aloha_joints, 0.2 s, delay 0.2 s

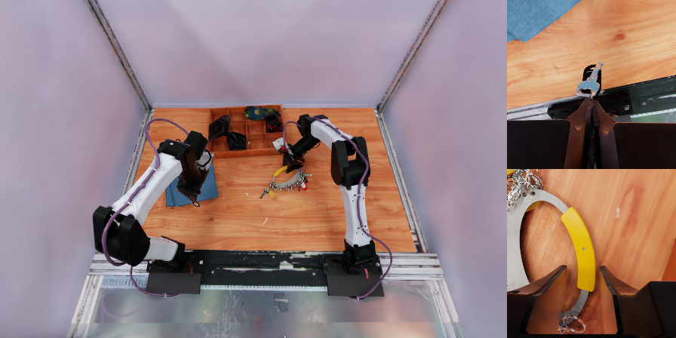R joints 15 137 109 -70 -45 -99, 388 -97 20, -30 66 -69, 93 37 -5, 33. L joints -19 78 68 -75 -1 -2, 187 237 149, 6 -2 -100, -30 -95 0, 2. Camera -167 19 944, 51 2 -86, 1 -100 -1
[-0.339, 1.361, 1.179, -1.314, -0.010, -0.033, 0.02, 0.268, 2.395, 1.904, -1.230, -0.787, -1.728, 0.38]

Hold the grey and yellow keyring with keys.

[-0.339, 1.361, 1.179, -1.314, -0.010, -0.033, 0.00, 0.280, 2.382, 1.893, -1.196, -0.772, -1.719, 0.38]
